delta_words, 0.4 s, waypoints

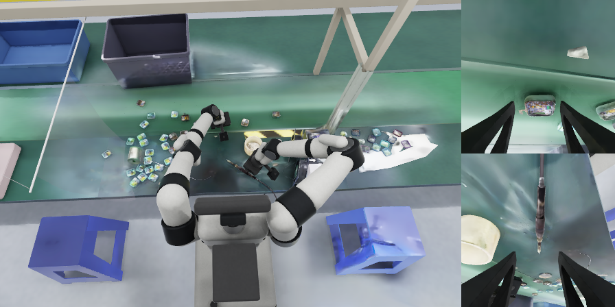R 78 1103 507, -28 94 20, -57 1 -82, 49. L -73 1183 787, -9 93 35, -97 -1 -24, 53. Camera 1202, -1 89 46, 100 1 0

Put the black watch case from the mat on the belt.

R away 1 tipaway 0 open 1 L left 1 up 4 away 4 tipaway 0 open 2
